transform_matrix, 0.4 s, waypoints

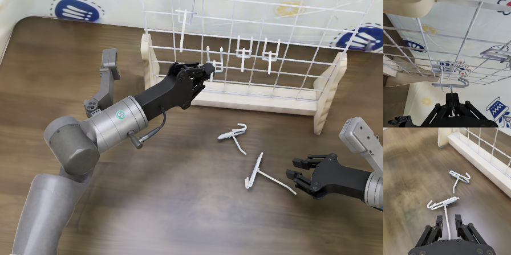R 454 -123 80, 33 80 -50, 88 -45 -15, 21. L 557 49 230, 65 -75 -6, 18 8 98, 3. Camera 131 36 905, 42 4 -90, 10 -100 0
right matrix: 0.343 0.879 0.332 0.454 0.388 -0.455 0.801 -0.123 0.855 -0.146 -0.497 0.080; gripper: 0.021
left matrix: 0.734 0.181 0.654 0.557 0.651 0.085 -0.754 0.049 -0.192 0.980 -0.055 0.230; gripper: 0.003

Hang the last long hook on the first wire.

right matrix: 0.208 0.927 0.312 0.442 0.519 -0.375 0.768 -0.126 0.829 0.002 -0.559 0.066; gripper: 0.022
left matrix: 0.735 0.181 0.653 0.556 0.650 0.083 -0.755 0.049 -0.191 0.980 -0.056 0.230; gripper: 0.000
